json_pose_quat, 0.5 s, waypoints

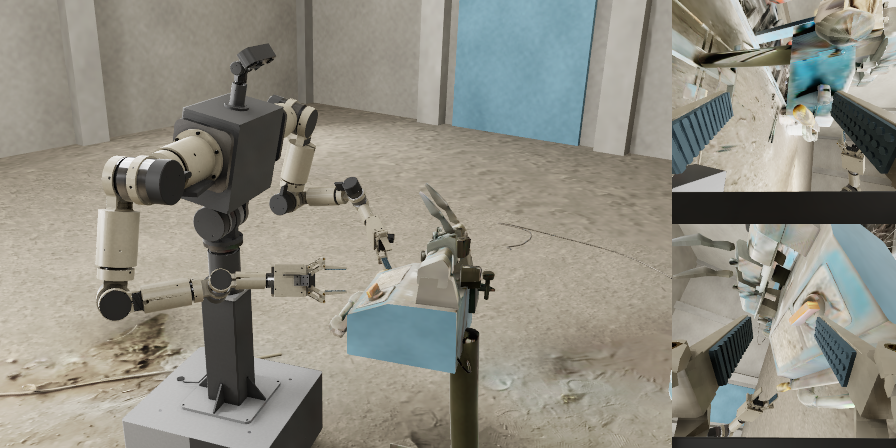R 433 -226 896, 81 57 -11, 14 -38 -91, 52. L 428 227 771, 57 -76 -32, 8 -34 94, 76. Camera 983 -1730 1634, -33 88 -34, 94 35 0
{"right": {"position": [0.433, -0.226, 0.896], "rotation": [0.520, -0.717, 0.203, -0.418], "gripper": 0.052}, "left": {"position": [0.428, 0.227, 0.771], "rotation": [0.537, 0.787, 0.204, 0.224], "gripper": 0.076}}

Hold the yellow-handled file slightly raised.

{"right": {"position": [0.387, -0.283, 0.797], "rotation": [0.656, -0.653, 0.268, -0.266], "gripper": 0.043}, "left": {"position": [0.382, 0.139, 0.765], "rotation": [0.619, 0.614, 0.350, 0.342]}}
